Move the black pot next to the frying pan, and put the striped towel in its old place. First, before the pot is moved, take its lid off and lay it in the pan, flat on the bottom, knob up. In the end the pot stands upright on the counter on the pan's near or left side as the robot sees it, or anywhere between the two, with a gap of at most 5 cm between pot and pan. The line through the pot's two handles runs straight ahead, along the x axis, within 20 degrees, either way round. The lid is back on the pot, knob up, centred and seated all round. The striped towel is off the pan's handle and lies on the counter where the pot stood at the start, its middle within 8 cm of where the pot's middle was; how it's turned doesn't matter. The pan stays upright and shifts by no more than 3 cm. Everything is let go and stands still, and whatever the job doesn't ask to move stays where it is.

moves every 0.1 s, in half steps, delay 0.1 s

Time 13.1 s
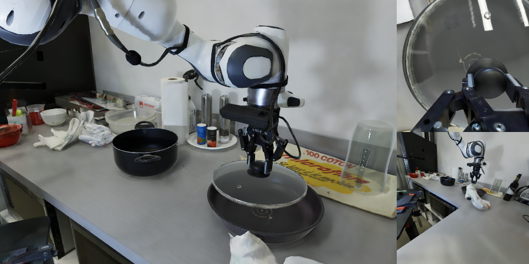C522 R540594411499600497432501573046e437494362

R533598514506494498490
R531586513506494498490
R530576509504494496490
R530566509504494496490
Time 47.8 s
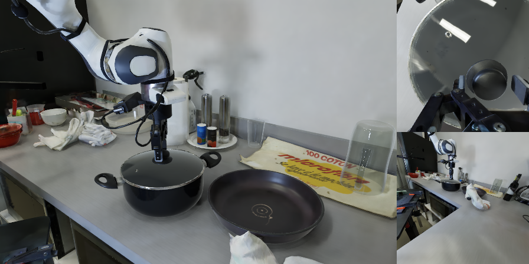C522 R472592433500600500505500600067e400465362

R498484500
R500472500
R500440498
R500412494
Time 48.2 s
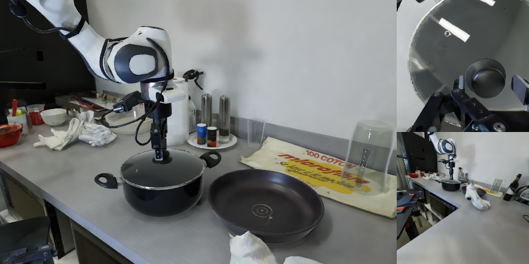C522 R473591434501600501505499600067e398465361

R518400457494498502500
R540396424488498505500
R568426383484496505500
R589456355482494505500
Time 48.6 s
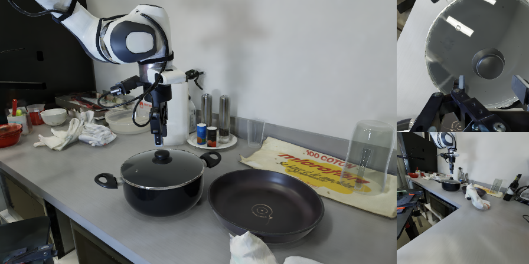C522 R475578429502600498506502600067e394462356

R596482341480492505500
R596496339480492505500
R594496343480490507500
R597494347480490507500
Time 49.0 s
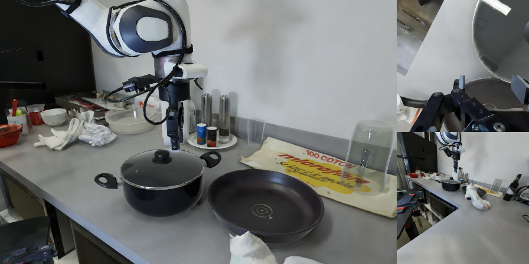C522 R488574405502599490506510599067e394461352

R597494353480490507500
R599498359480490507500
R594502367480490507500
R590504373480492509500
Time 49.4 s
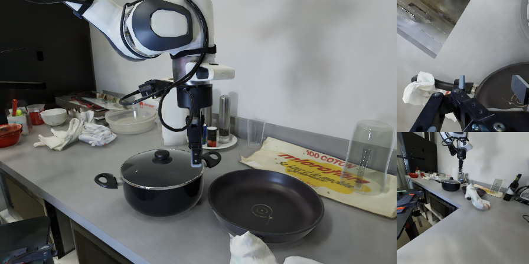C522 R500573382503598481504519598067e397462349

R584504384482492509500
R581502392484492509500
R575502402484492509500
R570500410486492509500
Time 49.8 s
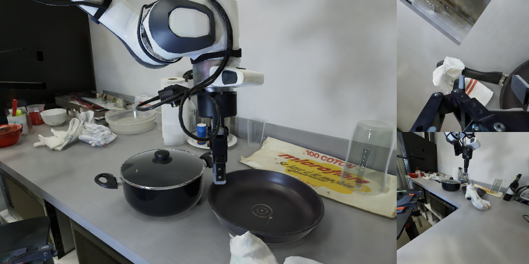C522 R511573365503597474503526597067e402463349

R562500421486492509500
R559502429488494507500
R551502439490494506500
R546502448490494508500
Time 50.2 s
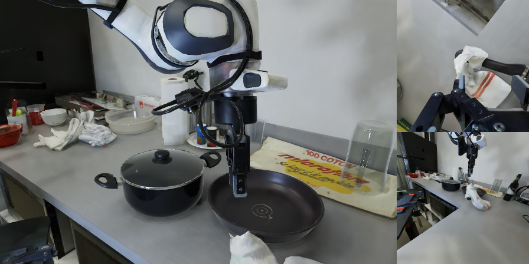C522 R517573354503595469502531595067e407465349

R538502458492494508500
R532502466492494508500
R525502475494494508500
R519502481496494508500
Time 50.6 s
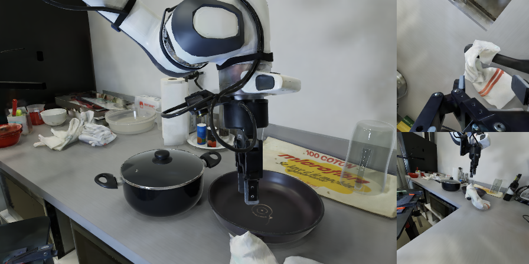C522 R521573349503595467501533595067e409466349

R517502483496496506500
R515500485496496506500
R515500485496496506500
R515500485496496506500
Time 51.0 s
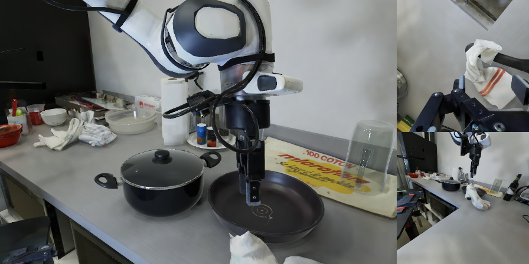C522 R521573349502594467501533594067e410467349

R515502487496496506500
R512502491
R508502498
hold
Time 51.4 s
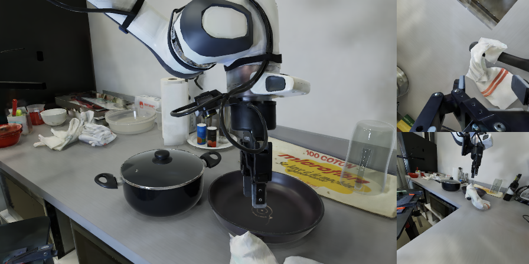C522 R523573347501594466499534594067e412468349

hold
R496498502
R496498502
R494498502
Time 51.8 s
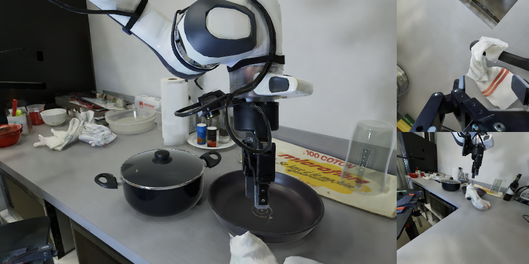C522 R524573347500594465498535594067e413468350

R494498502
R494498502
R494498502
R494498502
R494498502
R494498502
R494498502
R494500502
R494500502
R494502502
R494502502
R496502502
hold
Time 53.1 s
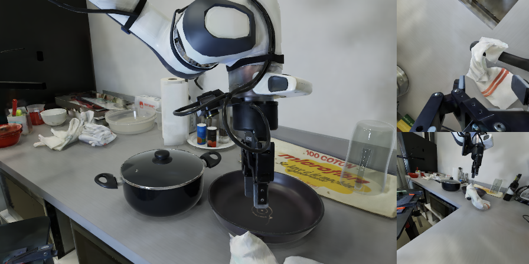C522 R523573347500594465498535594067e412468349

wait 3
R502512496
R502522492
R501548480502498498494
R505570470502496498494
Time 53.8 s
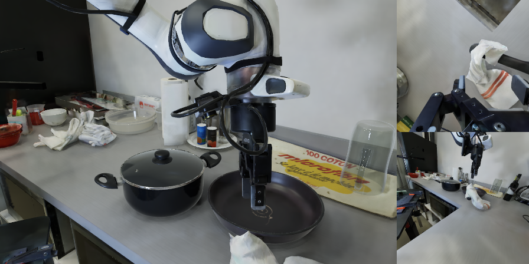C522 R522574347500594465498535594066e412468349

R506584460500496498493
R510590451
R514580455
R518570459498494498500
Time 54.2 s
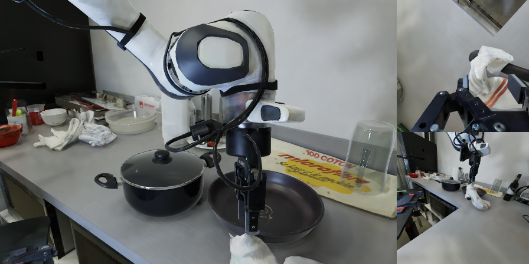C522 R520584343499594467497533594058e414469349

R518552467498494496500
R519538473498494496500
R519524477498494498500
R519514481498494498500
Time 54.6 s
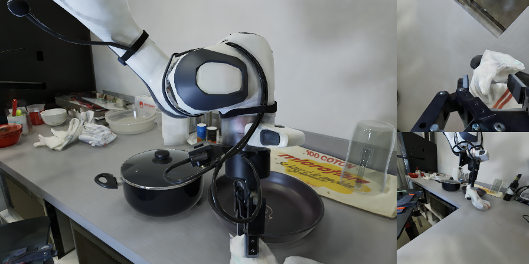C522 R520591340500594467497533594058e416471349

R521510483496494498500
R521510485498494498500
R519510485498496498460
R519510485498496496460
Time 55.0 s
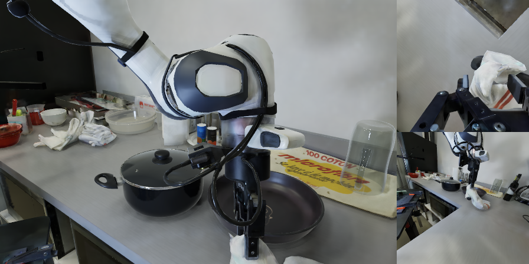C522 R520592340500594467496533594056e416471349

R519510485496496498460
R513508489498498498460
R510504496498498500466
R508502500500500500472
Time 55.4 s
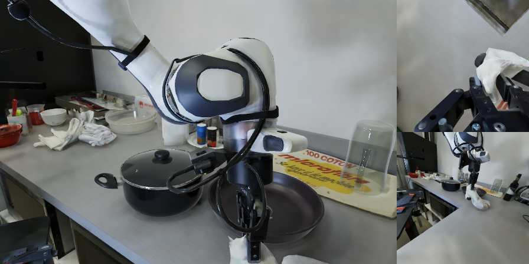C522 R521593338501594466495534594027e417471349

R508502502500500500474
R506502502500500500475
R502502502500500500476
R500502500500500500476
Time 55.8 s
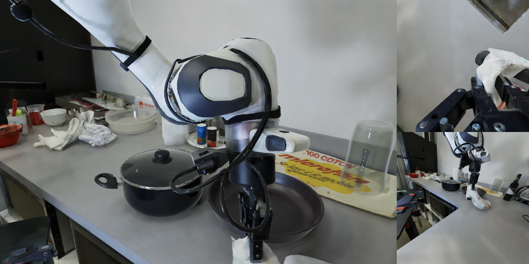C522 R522593338502594466495534594024e418472349

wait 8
R500490500
R500480500
R502452500
R506424498
R506380498
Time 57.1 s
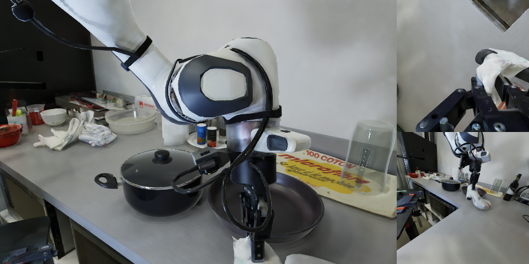C522 R523592338502594466495534594024e418471349

R504346496
R500316498
R498300502
R481302527
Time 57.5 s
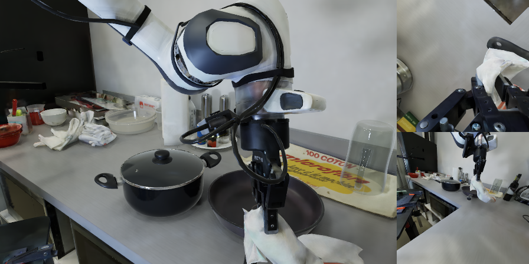C522 R527573336503593464495536593024e413468347

R465310554
R433350601504500504490
R409386637504500504490
R386432662
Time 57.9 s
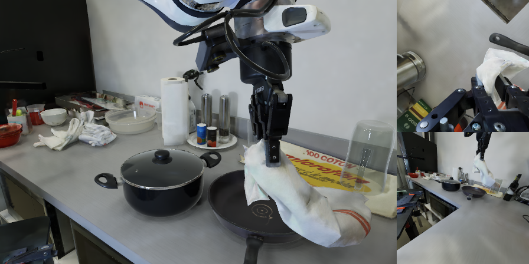C522 R524548343504593464494536593024e405464346

R374462668
R364482665504504502490
R360490659502506502490
R357490653502506502490
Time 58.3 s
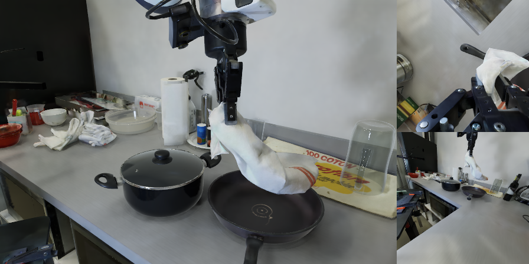C522 R511543369504593465491535593024e398462349

R357488649502506500490
R359486649502506500490
R359486647502506500490
R361484645502506502490
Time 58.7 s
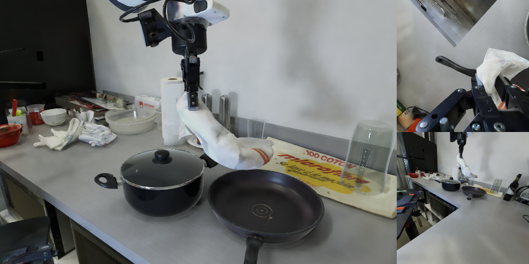C522 R494544394504594465490535593024e393461351

R363486645502508502490
R365484645502508502490
R371482646500508500490
R375482652500508502490
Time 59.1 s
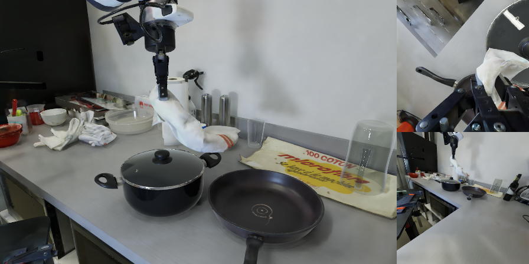C522 R476544417505594466489534593024e390461355

R379484656500508502490
R384486658498508504490
R386486660498508504490
R386488662498508504490
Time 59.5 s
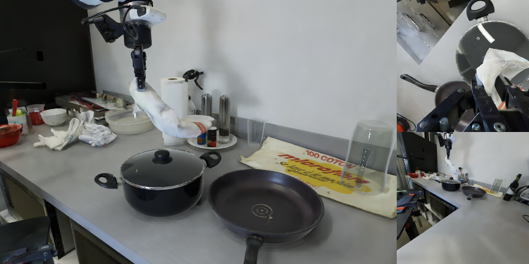C522 R459544440506594467488534593024e391463363

R386486662498508504490
R386500662498506504490
R388512660496506504490
R406552633496508502490
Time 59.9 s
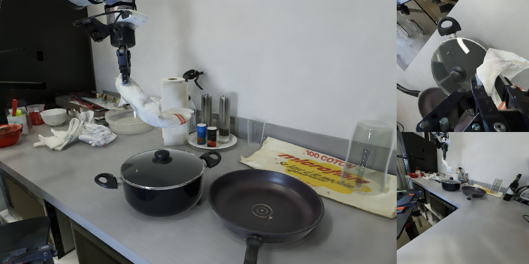C522 R443545464506594468487533594024e394469375

R427586606496508502490
R457612564494508500490
R480620537496508498490
R493614518498506496490
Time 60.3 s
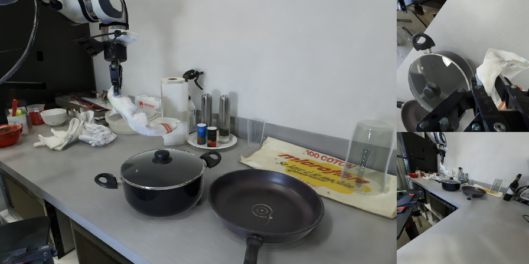C522 R432561479503594466487534593024e397478388

R494604506500506496490
R492588498500504496490
R492578492500504494490
R492562490500504494490
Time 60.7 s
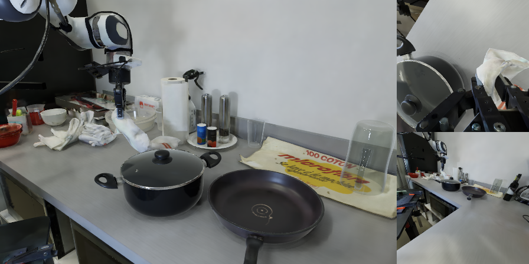C522 R432580482502594466487534593024e400484393

R494554490500506494490
R494542492500506494490
R494532492500504494490
R494518492500504494490
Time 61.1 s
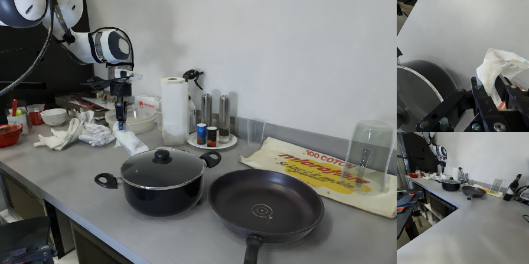C522 R432591481501594466488534593024e401487395

R494508492500504494490
R494502494500504494490
R494502494500504494490
R494502494500504494490
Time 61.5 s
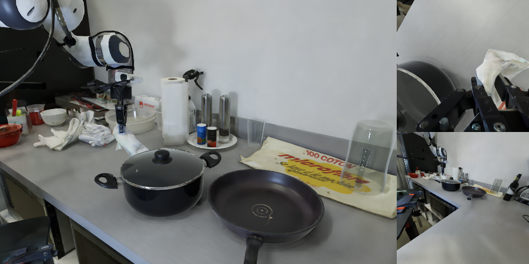C522 R432593481502594466488534593024e401487395

R494502492500504494490
R494502492500504494490
R494500492500502494490
R496500492
R496500492
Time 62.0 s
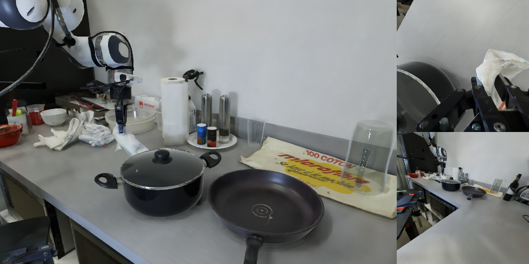C522 R432593481502594466489534593024e401487395

R496500492500502496531
R496500492500502496531
R496500492500502496531
R496496492500502496522
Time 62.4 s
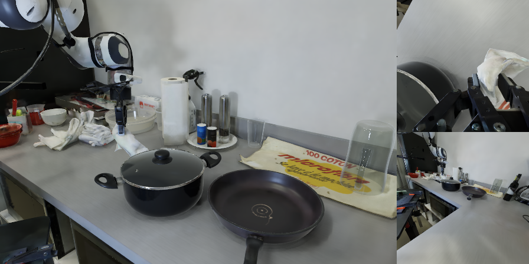C522 R432594481502594466489534593038e401487395

R496490494500502496513
R496486496
R496484496
R498486494
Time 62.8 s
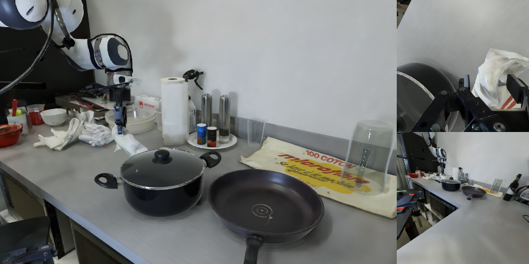C522 R431594481503594466490534593056e401487395

R500490494
R500496494
hold
hold
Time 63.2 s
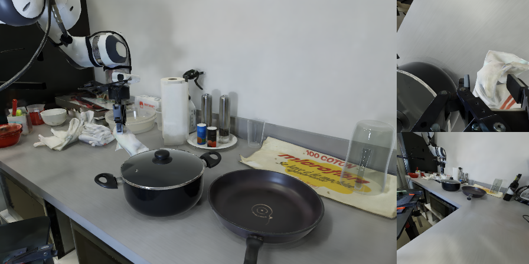C522 R431593480504594466490534594056e400486394

hold
R498490504
R498478508
R499450516500500502509
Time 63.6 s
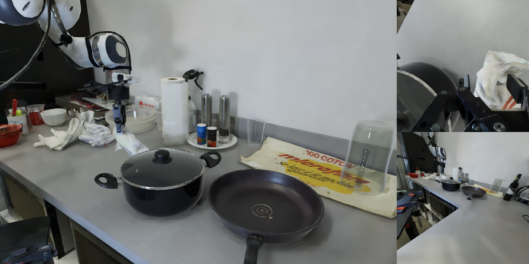C522 R431593480504594466490534593056e400486394

R497422522498500502509
R495400528498500502515
R494388534498500504508
R492398534500500506511
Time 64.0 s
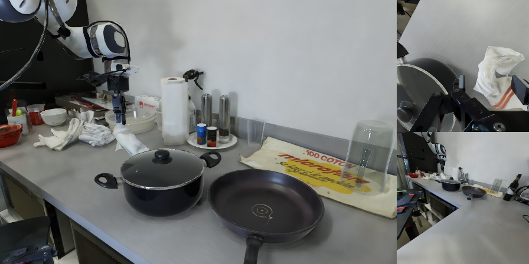C522 R431583482506594466491535593070e398484394

R492414532500498506505
R493440526498498508505
R493460520498498510500
R495480516498498510500
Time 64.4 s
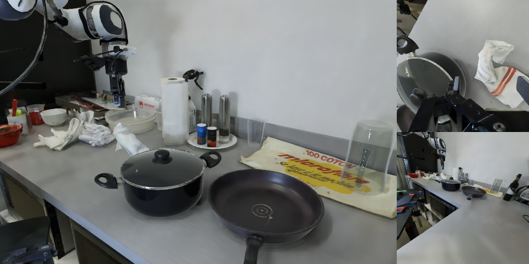C522 R431569485507594466493534594079e397483394

R495494514498496510500
R495502512498496510500
R495504512498496510500
R495504512498496510500
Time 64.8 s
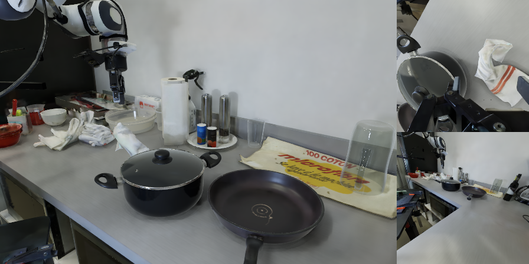C522 R431567485507594466493534594079e397484394

R495504512498496510500
R497502512498498508500
R501500514500500506500
R501496512
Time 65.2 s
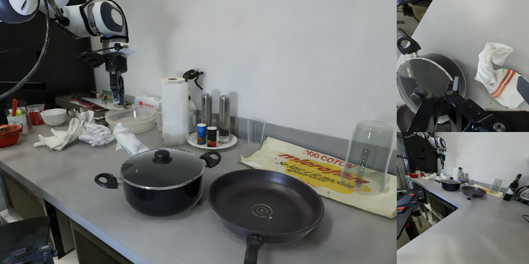C522 R430568486505594465491535593079e397485395

R500496508
R500496504
hold
hold
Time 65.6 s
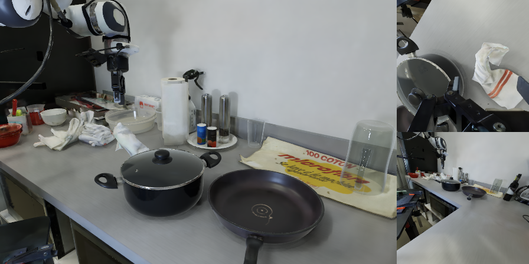C522 R431568487503594466490534593079e398487396

hold
hold
hold
hold
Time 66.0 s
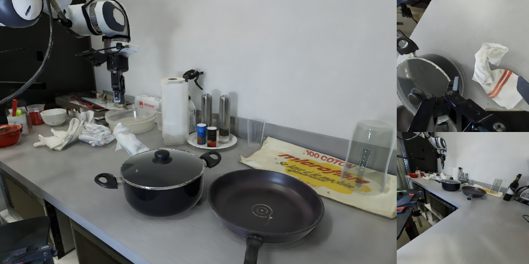C522 R430568487503594466490534593079e398487396

hold
hold
hold
hold
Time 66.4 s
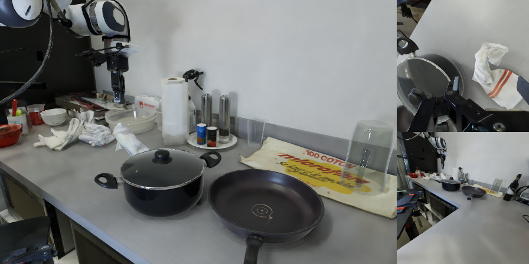C522 R430568487503594466490534593079e398487396

hold
hold
hold
hold
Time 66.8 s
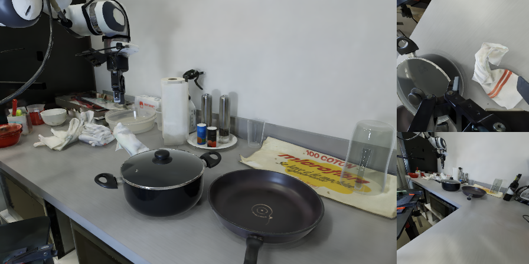C522 R430568487503594466490534593079e398487396

done
